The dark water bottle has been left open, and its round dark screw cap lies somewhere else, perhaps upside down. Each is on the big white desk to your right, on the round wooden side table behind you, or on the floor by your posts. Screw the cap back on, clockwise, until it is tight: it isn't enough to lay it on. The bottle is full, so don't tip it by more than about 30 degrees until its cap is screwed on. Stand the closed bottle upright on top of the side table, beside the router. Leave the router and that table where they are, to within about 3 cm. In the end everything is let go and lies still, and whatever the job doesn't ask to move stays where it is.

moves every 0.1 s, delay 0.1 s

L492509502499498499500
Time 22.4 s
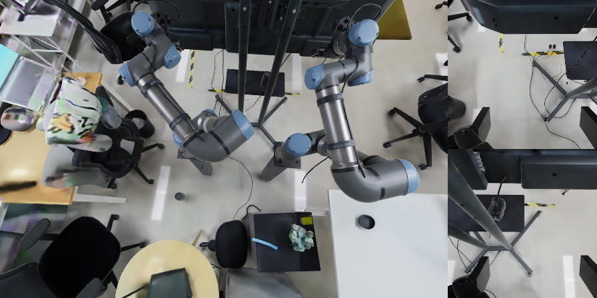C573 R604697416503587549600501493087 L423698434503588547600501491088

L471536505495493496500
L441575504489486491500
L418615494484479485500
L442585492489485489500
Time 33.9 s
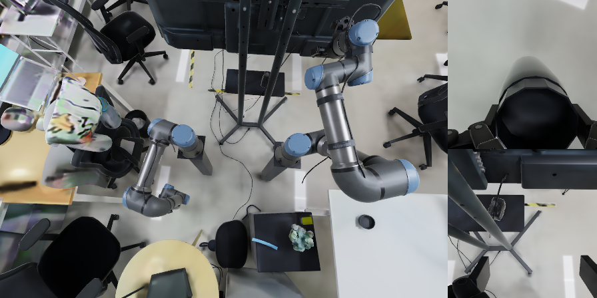C573 R604697416503587549600501493087 L358942245498600500476500597072

L459407426499508503490
L459395428499508502490
L460383435500509503490
L463374443499509503490
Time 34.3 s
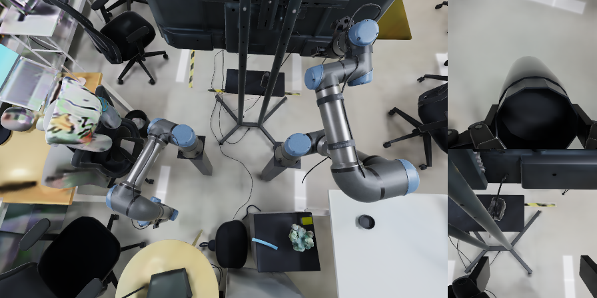C573 R604697416503587549600501493087 L343906220495600499486500599072

L466367454499509503490
L470363465499508502490
L475362478499508502490
L481364489499508503490
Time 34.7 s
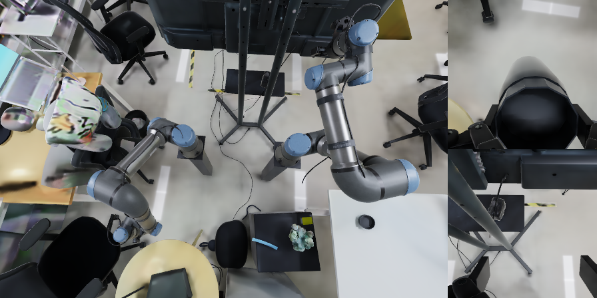C573 R604697416503587549600501493087 L332857206492600499497500600072

L486369500498509503490
L490376509499508503490
L495386518499508502490
L498397522499507502490
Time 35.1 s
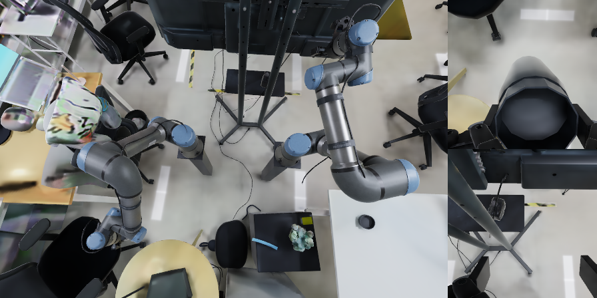C573 R604697416503587549600501493087 L328812208488599499507502600072

L501410525499506502490
L503425525499505502490
L504441523500504501490
L503457519499503501490
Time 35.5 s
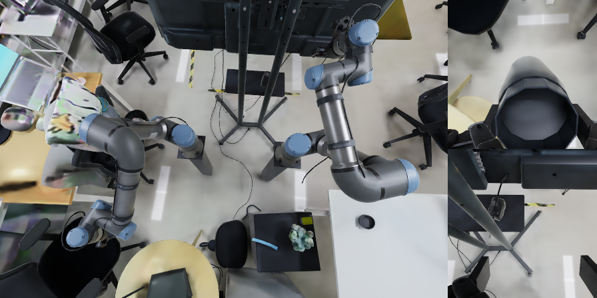C573 R604697416503587549600501493087 L329783217486599499514503599072

L502475512
L501489505
L501498501
hold
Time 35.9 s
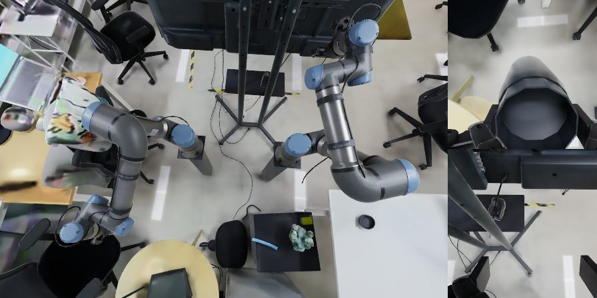C573 R604697416503587549600501493087 L329777220485599498515504599072

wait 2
L514502487501495499490
L551508456502481497490
L604515420503462494490
L586514436503469495490
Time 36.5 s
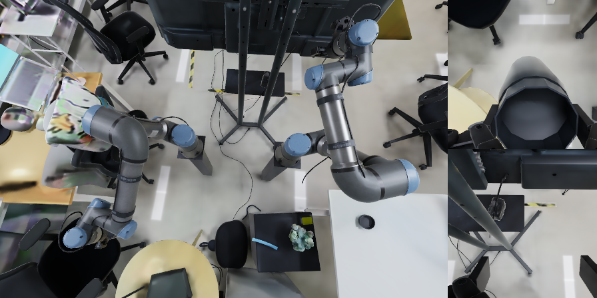C573 R604697416503587549600501493087 L345779207489599498495502600072

L609516436504463494490
L627519441504459494490
L616516447503463494490
L598514467503471496490
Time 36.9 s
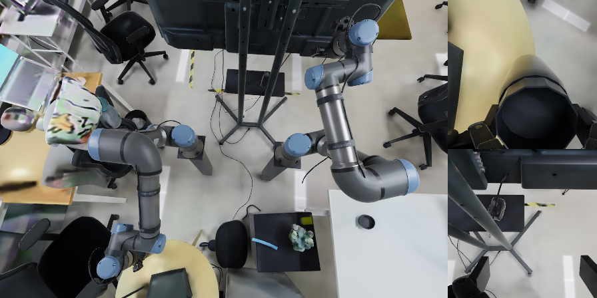C573 R604697416503587549600501493087 L388785184497600498448500585072

L565509482502481497490
L558508484501483497490
L514503497501495499490
hold
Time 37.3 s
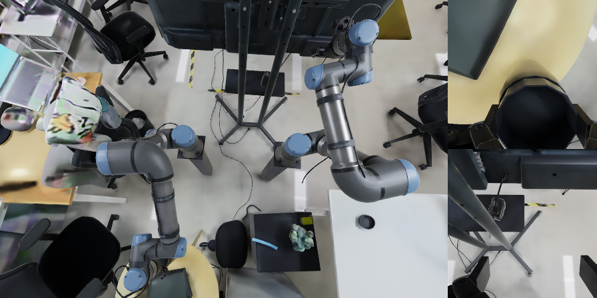C573 R604697416503587549600501493087 L404787180500600500434500575072

hold
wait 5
L500503500
L500505499499500501490
L500506499
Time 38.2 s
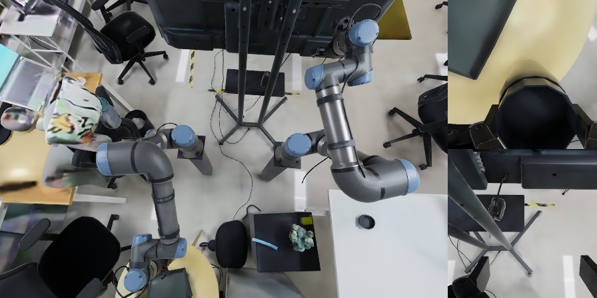C573 R604697416503587549600501493087 L404788180500600500434500575072

L500506500
L500505500499500501490
L500505500
L500505500
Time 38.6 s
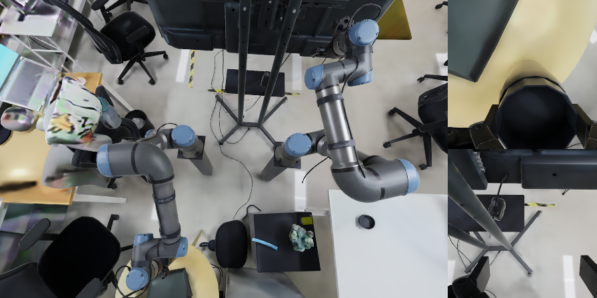C573 R604697416503587549600501493087 L404790179498600499434500575072

L499504500
L499504501
L499503501500501501490
L500503501
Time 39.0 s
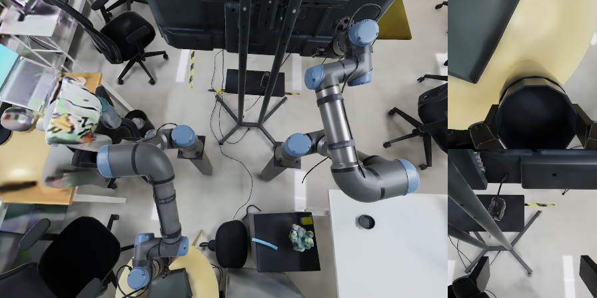C573 R604697416503587549600501493087 L404791179498600498434500575072

L500504500
L500504500499500500490
L499504500
L499503501
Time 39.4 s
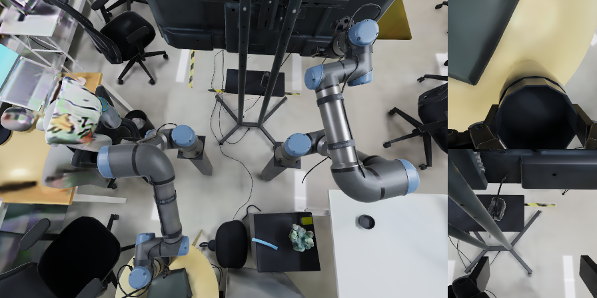C573 R604697416503587549600501493087 L404792179498600497434500575072

L499502500500500501490
L499503501
L499504501
L500504501
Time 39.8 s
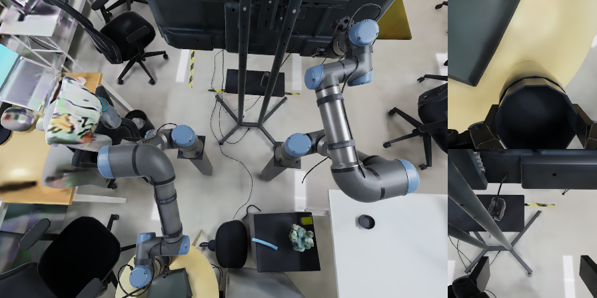C573 R604697416503587549600501493087 L404792179497600497434500575072

L500504502
L500504502
L499503502
L499503502
L499503503
L499503503
L499503503
L499503503
L500503503
L499503503
L499503503
L499503503
L499503503
L499503503500500500516
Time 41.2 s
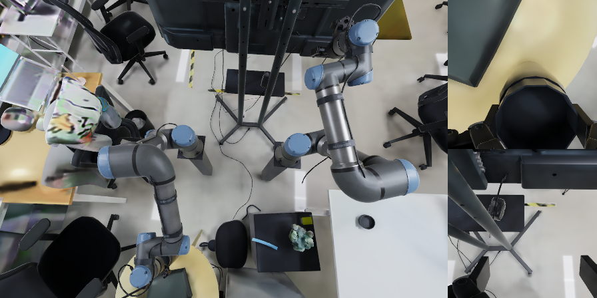C573 R604697416503587549600501493087 L404793178497600497434500575072

L499503503500500500516
L499503503500500501516
L499502501501500501510
hold
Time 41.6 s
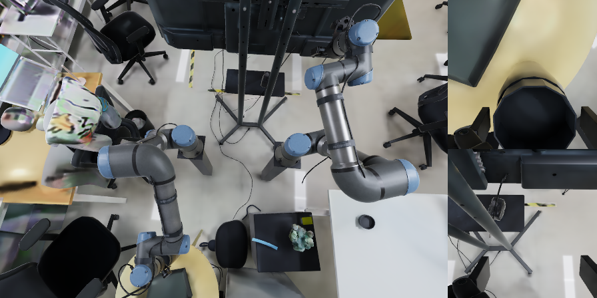C573 R604697416503587549600501493087 L404793179496600497434500575088

hold
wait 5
L501495500
L501489501
L501484500
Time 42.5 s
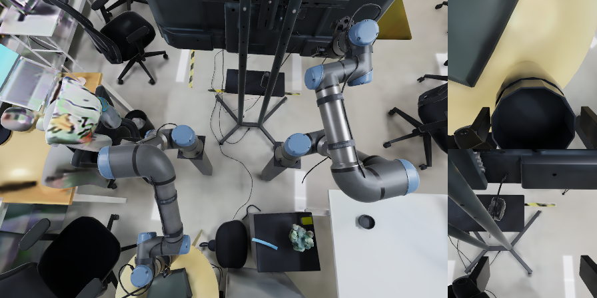C573 R604697416503587549600501493087 L404793179496600498434499575088

L501482499
L501487499
L501487499
L501486500
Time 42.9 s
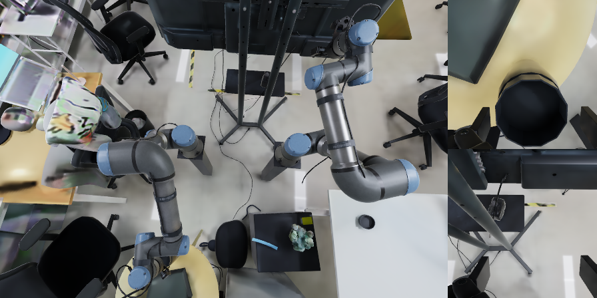C573 R604697416503587549600501493087 L404787179496600498434499575088

L501487499
L501487500
L501486499
L501487499
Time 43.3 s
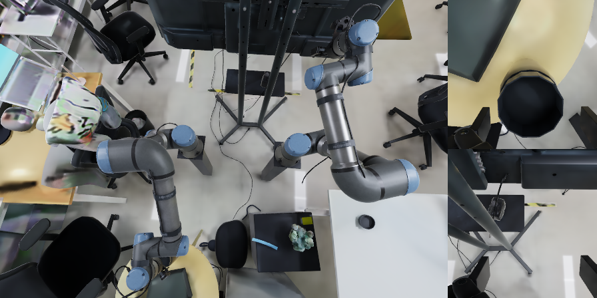C573 R604697416503587549600501493087 L405783180496600498434499575088

L501487499
L501486500
L501487500
L500493499
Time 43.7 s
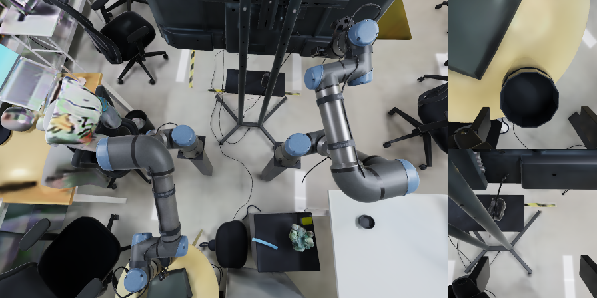C573 R604697416503587549600501493087 L405779180496600498434499575088

L500498499
L500498499
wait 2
R503502500500501500500
R513507502498504500500
R528515503496509500500
R544524502494515500500
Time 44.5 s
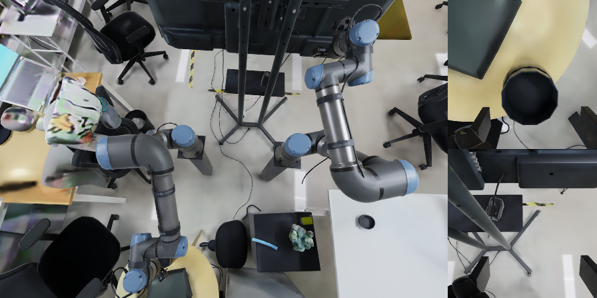C573 R608699417505588547599501488087 L405779180496600497434499575088

R558531499493519500500
R571540493491523501500
R581546485490525502500
R588551473489528503500
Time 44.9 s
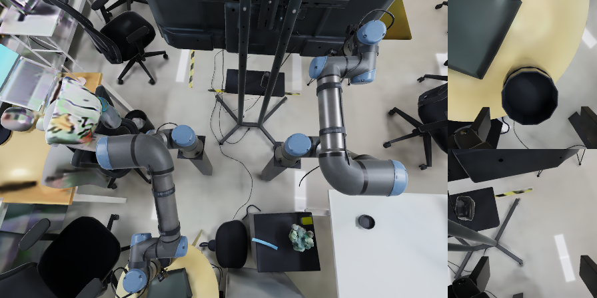C573 R635714414516593533591499458087 L405778180496600497434499575088

R591554461489529504500
R591557448489530505500
R586558437490530507500
R578558428490529507500
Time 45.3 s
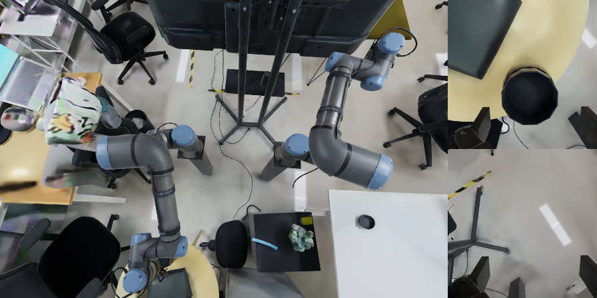C573 R664731398519597515573497432087 L405778180496600497434499575088

R567555424492528508500
R555551423493525507500
R543545427495523507500
R531538437495518506500
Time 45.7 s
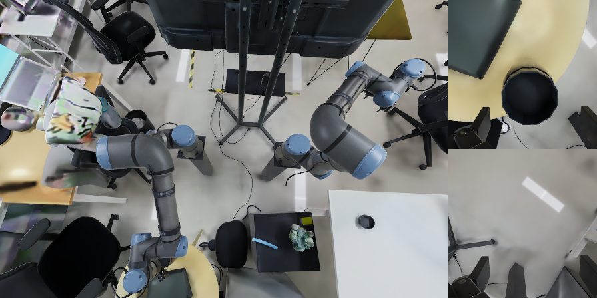C573 R685750371513599501548495412087 L405778180496600497434499575088

R520529451497514505500
R511518469498509503500
R504508486500504502500
R501503497
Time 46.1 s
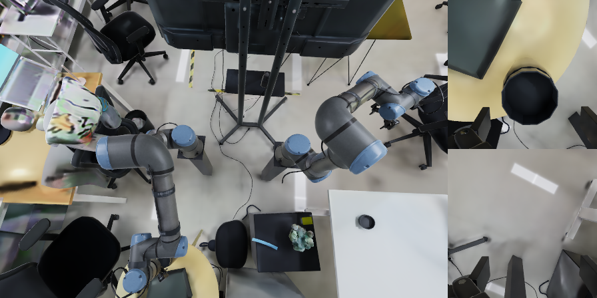C573 R691757357508600497535494407087 L405778180496600497434499575088

hold
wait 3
R503501497500501500500
R510504487500504500500
R520510472500509500500
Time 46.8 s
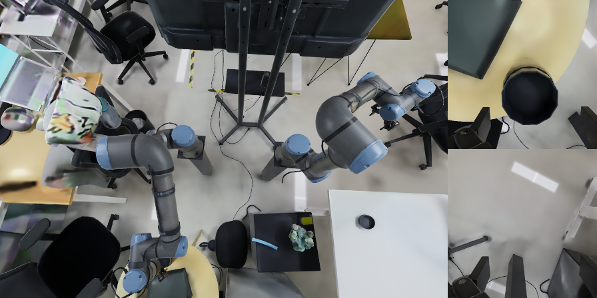C573 R693759355507600497533495406087 L405778180496600497434499575088

R529516455500514501500
R534522439500519501500
R537527423501522501500
R535532408501525501500
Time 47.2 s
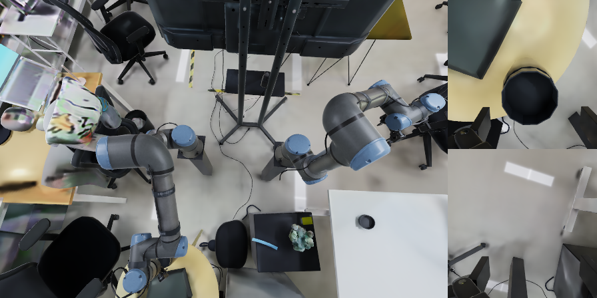C573 R703765336505600496514495401087 L405778180496600497434499575088

R530536395502527502500
R521540384502529502500
R511544377502529502500
R499546374502529501500
